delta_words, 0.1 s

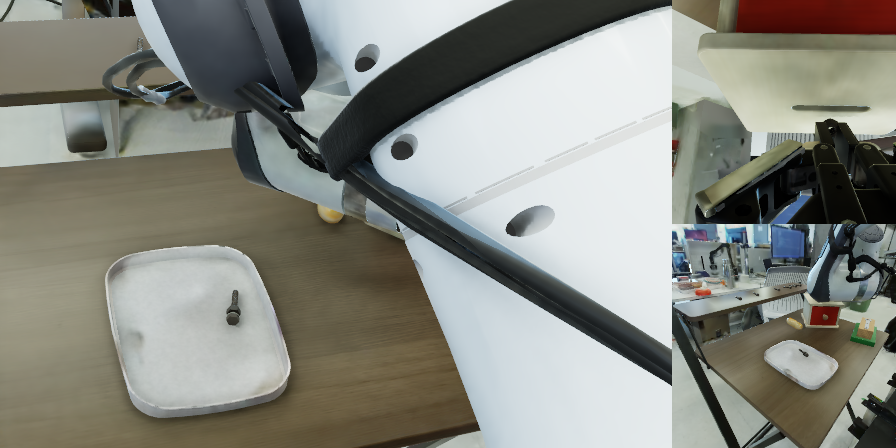R 224 554 879, 35 62 70, -90 1 44, 12. Camera 690, 9 63 77, 99 -15 0

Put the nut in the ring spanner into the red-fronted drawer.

R down 10 away 2 tipaway 0 close 12
